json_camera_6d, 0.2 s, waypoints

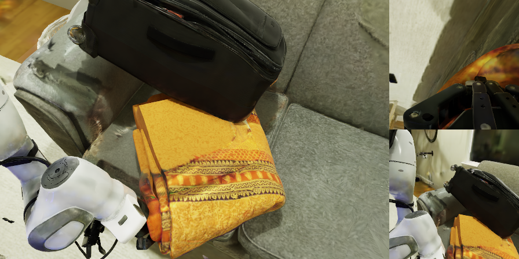R -82 265 736, 46 55 69, 8 -80 59, 0. Camera 840, 0 -52 -85
{"arm": {"position": [-0.082, 0.265, 0.736], "rotation": [-0.883, 0.222, 0.414, 0.076, -0.803, 0.591], "gripper": 0.000}}

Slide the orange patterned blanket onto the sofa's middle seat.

{"arm": {"position": [-0.038, 0.266, 0.737], "rotation": [-0.868, 0.267, 0.420, 0.027, -0.817, 0.576], "gripper": 0.000}}
